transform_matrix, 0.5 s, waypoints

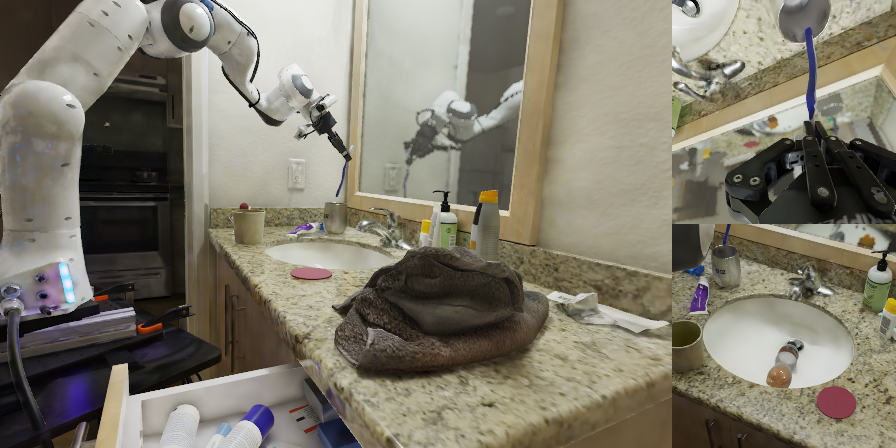R 836 -88 272, 49 -40 -78, 77 62 17, 7. Camera -217 -819 216, 80 58 -14, 59 -80 4
matrix: -0.417 0.766 0.490 0.836 0.676 0.621 -0.397 -0.088 -0.608 0.166 -0.776 0.272; gripper: 0.007

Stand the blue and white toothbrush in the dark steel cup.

matrix: -0.415 0.771 0.483 0.837 0.678 0.616 -0.401 -0.084 -0.607 0.160 -0.779 0.213; gripper: 0.000
